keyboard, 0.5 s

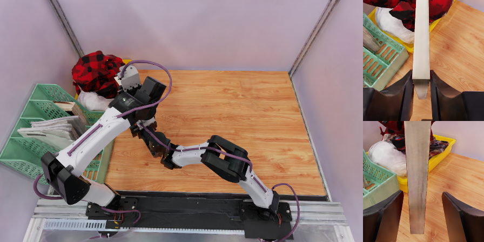R -194 775 502, -53 -13 84, 84 0 54, 55. L -199 645 509, -51 37 77, 84 4 54, 19. Camera 939, -1 85 53, 100 1 0

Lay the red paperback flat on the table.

R> a2 r1 s1 x39 L> r2 x19
